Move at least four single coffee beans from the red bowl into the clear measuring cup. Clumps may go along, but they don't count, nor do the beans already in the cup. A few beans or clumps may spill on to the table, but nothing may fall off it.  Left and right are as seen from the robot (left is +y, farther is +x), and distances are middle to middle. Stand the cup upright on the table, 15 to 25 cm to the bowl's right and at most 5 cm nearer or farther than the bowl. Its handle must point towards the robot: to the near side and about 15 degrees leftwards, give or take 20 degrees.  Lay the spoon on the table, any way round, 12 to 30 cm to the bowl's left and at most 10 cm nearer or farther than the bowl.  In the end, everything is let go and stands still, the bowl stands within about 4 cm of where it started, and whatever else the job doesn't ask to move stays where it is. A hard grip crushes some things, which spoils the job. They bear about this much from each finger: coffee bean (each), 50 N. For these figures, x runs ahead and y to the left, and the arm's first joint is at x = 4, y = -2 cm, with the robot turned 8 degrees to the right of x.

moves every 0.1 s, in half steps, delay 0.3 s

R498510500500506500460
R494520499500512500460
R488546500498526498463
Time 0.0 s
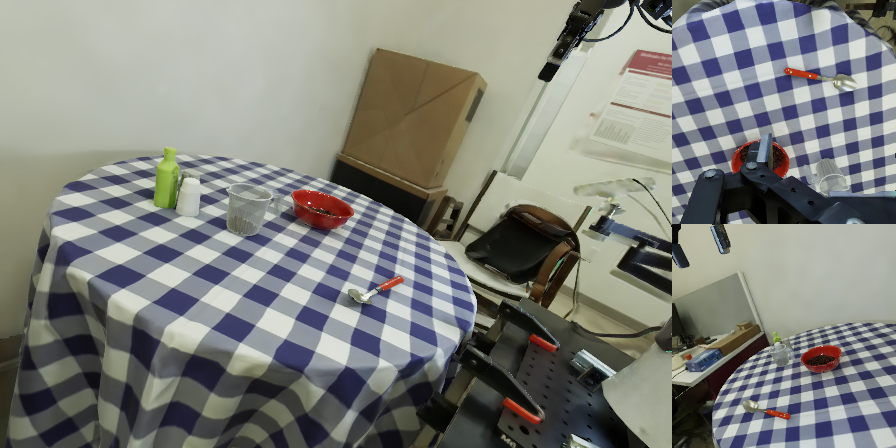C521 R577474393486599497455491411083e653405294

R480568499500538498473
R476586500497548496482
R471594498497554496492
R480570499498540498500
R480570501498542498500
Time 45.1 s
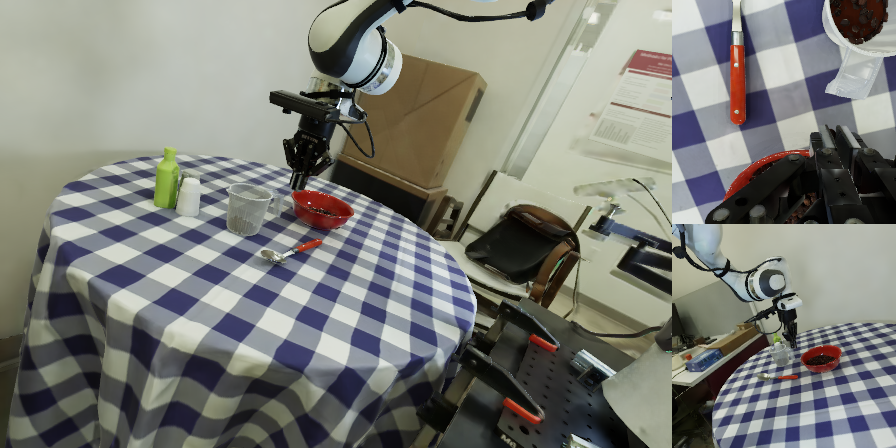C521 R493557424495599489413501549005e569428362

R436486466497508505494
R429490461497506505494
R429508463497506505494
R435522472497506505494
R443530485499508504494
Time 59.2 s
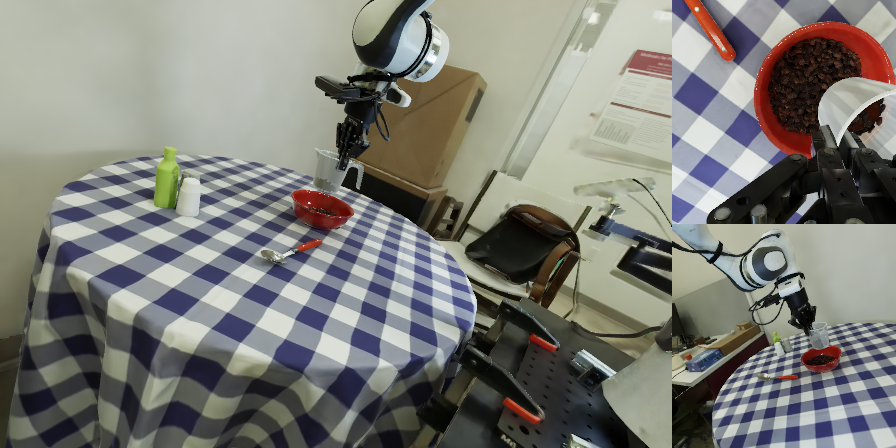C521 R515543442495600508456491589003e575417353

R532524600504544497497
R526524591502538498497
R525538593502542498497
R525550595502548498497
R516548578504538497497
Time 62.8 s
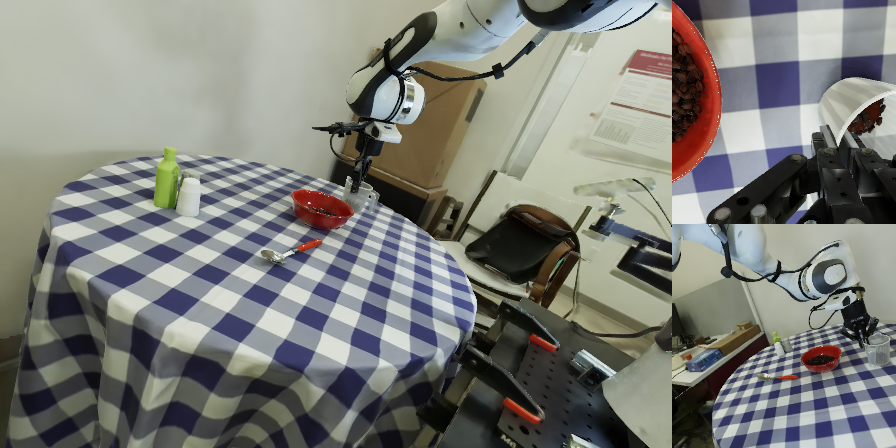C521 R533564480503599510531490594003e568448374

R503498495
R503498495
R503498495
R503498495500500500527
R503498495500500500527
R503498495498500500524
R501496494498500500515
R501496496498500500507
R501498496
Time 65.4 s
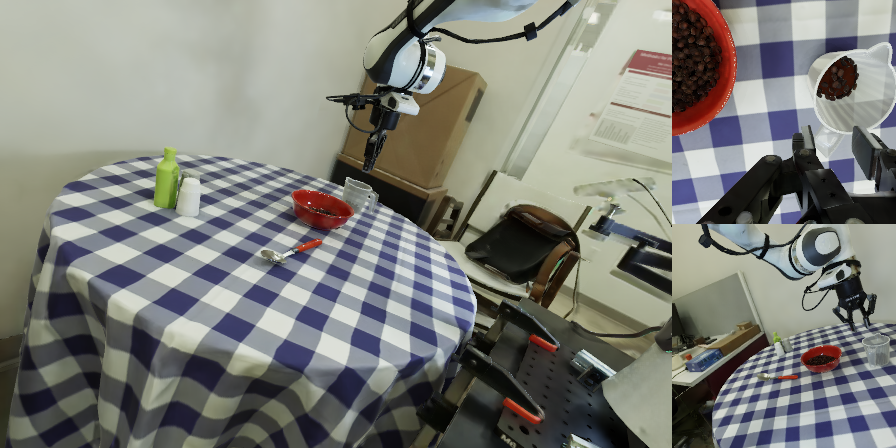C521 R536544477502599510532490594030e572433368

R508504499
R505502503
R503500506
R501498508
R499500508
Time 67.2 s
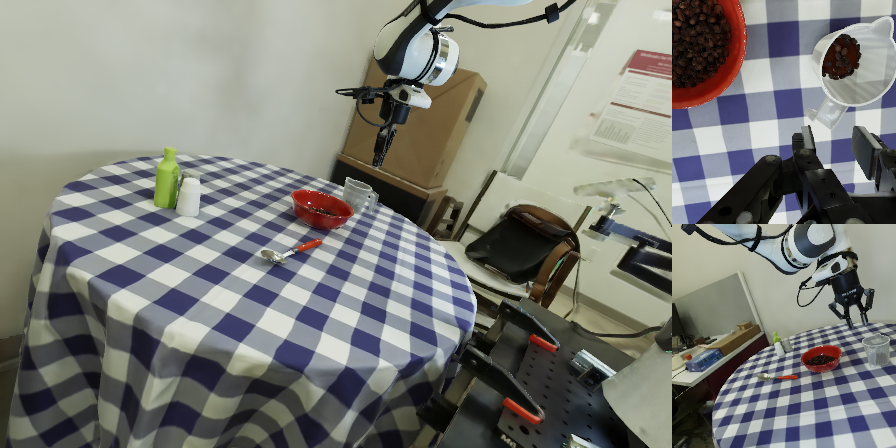C521 R540540474503599510531490595030e574427365

hold
hold
hold
hold
hold
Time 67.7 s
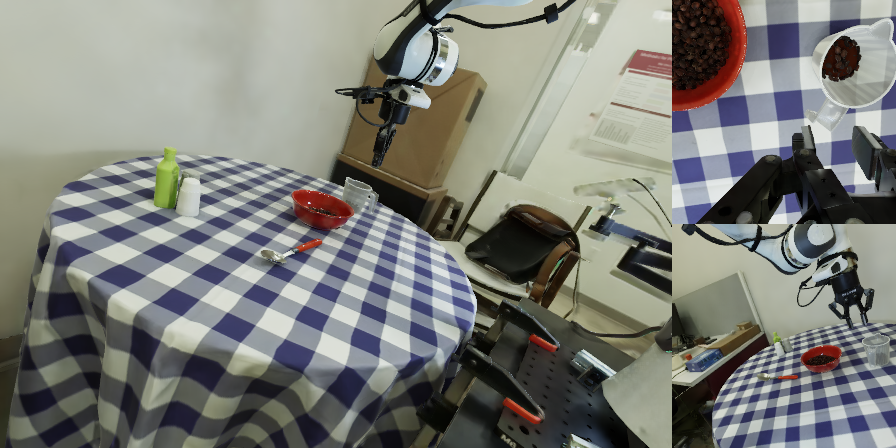C521 R540540474503599510531490594030e573428365

done
